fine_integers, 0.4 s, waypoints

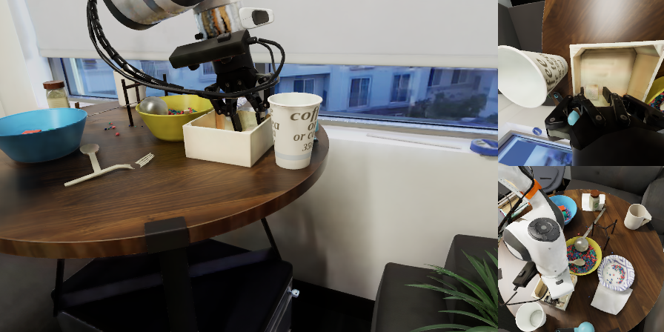R 598 -44 41, 15 -17 -97, -33 92 -22, 49. Camera 153 -481 245, 64 64 -42, 70 -72 -2
59849,-4423,4055,-5325,29573,-3014,4889

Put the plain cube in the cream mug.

60250,-4311,2946,-5516,29379,-2660,4819
